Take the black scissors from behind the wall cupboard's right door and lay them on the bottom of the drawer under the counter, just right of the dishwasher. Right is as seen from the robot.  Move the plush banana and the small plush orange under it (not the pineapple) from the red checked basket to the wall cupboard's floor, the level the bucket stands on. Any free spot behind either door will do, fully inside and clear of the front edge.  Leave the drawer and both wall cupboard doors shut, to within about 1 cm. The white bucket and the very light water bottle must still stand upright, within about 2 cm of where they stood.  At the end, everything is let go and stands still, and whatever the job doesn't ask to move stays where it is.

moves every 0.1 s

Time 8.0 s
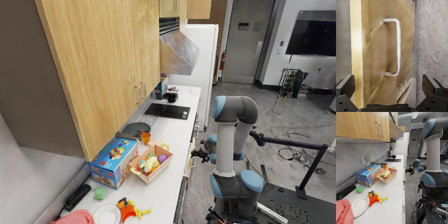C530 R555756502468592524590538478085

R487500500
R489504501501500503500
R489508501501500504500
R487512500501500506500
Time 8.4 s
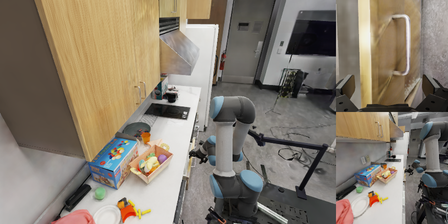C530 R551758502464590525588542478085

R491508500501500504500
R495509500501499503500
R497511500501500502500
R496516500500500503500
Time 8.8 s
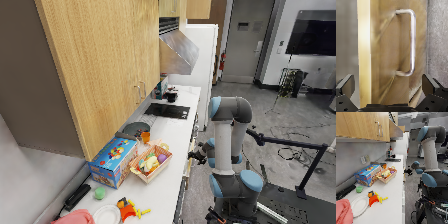C530 R549762502460588526587545479085

R496513500
R504506500499500498500
R512501499499500494500
R517499499499500492500
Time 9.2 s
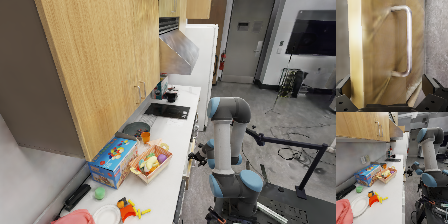C530 R550764501463589524588543478085

R517500499499500492500
R518499499499500492500
R519499499498500491500
R519499499498500491500
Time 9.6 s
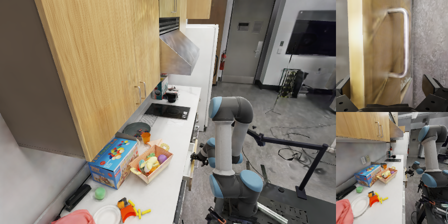C530 R556764500471593522592533478085

R516499500499500492500
R516499500499500493500
R516499500499500492500
R518498499498500491500
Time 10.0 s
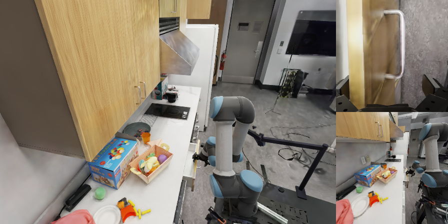C530 R562764499480596520594524477085

R518498500499500491500
R517498500499500492500
R516498501499500492500
R517496501499500492500
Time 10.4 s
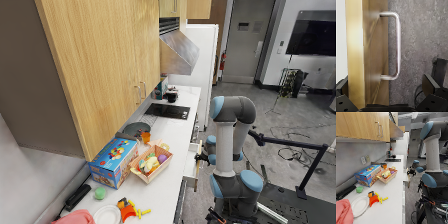C530 R568764499490598518596514477085

R517496502499500492500
R518496502499500492500
R516496502499500492500
R516495502499500492500
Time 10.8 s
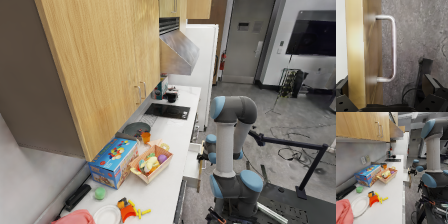C530 R574763498499599515597505476085

R516495503499500492500
R518495503499500492500
R518495503499500491500
R516495502499500492500
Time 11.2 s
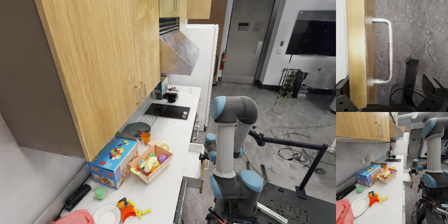C530 R579762498507599513597496476085

R516495503499500492500
R516495503499500492500
R518495503499500491500
R518494503499500491500
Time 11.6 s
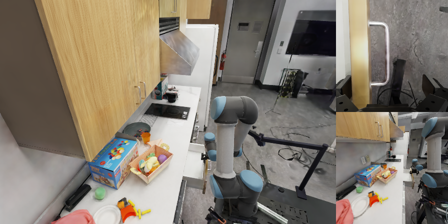C530 R585761498519598510596484477085

R516495503499499492500
R508485503500499495500
R501475503
R491458504
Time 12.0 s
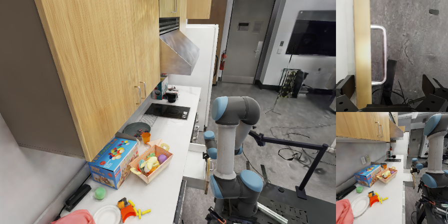C530 R588755498524597509595479478085

R486449505
R475443504
R469444503
R463445500501500501500
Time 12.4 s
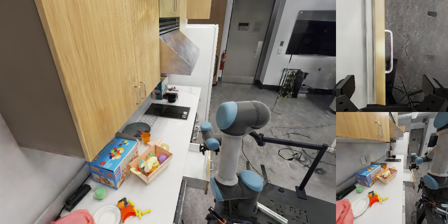C530 R579737499524597509595479478085

R463446497502500502500
R475464497
R488483500
R499498502
